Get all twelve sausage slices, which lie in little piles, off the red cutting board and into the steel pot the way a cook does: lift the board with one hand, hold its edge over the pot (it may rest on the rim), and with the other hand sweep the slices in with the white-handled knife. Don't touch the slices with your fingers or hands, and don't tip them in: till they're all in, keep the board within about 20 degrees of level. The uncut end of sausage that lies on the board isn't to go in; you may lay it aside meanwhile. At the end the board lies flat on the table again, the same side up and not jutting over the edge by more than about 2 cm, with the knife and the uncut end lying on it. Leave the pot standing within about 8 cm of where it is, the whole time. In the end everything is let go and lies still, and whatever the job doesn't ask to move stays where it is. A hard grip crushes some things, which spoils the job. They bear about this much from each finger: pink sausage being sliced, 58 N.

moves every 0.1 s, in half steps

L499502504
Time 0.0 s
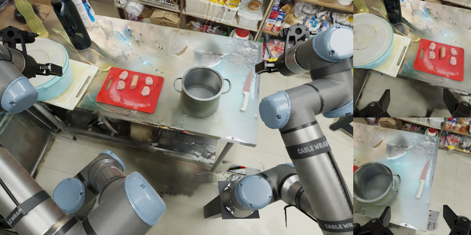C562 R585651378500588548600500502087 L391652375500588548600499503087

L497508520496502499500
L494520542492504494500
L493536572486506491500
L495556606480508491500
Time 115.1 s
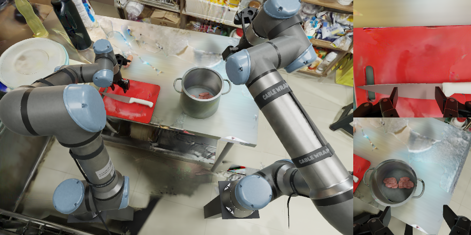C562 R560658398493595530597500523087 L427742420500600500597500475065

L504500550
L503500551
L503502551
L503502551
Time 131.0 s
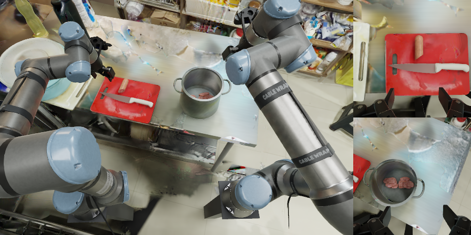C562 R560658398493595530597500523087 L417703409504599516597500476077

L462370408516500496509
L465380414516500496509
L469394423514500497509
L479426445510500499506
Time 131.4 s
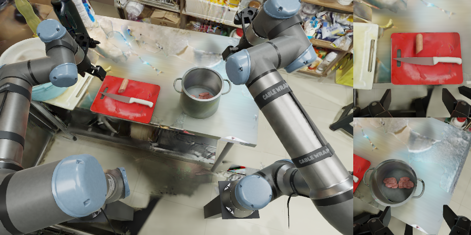C562 R560658398493595530597500523087 L413688399505597522597500476085

L487452465506500500500
L493474482
L497486491
L499492496
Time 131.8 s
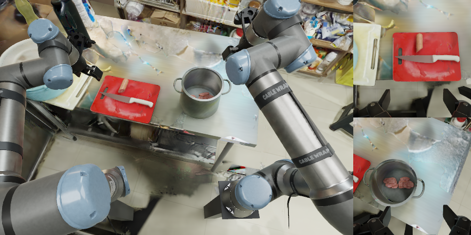C562 R560658398493595530597500523087 L412685395505597523597500476087

L499494499
L500496500
hold
hold
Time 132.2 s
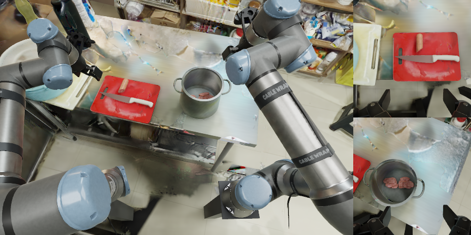C562 R560658398493595530597500523087 L412684395505597523597501476087

hold
hold
hold
hold
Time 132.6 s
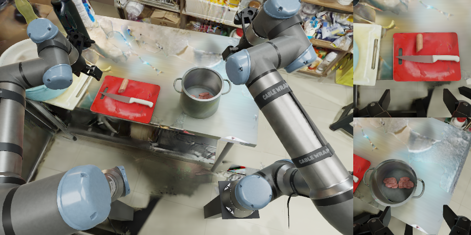C562 R560658398493595530597500523087 L412684395505597524597501476087

hold
hold
hold
hold
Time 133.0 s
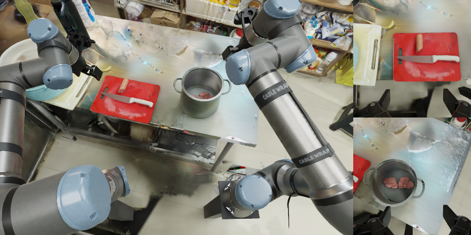C562 R560658398493595530597500523087 L412684395505597524597501476087

hold
hold
hold
hold
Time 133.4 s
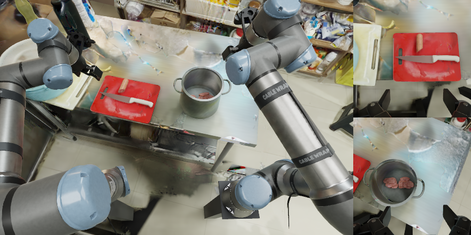C562 R560658398493595530597500523087 L412684396505597524597501476087

done
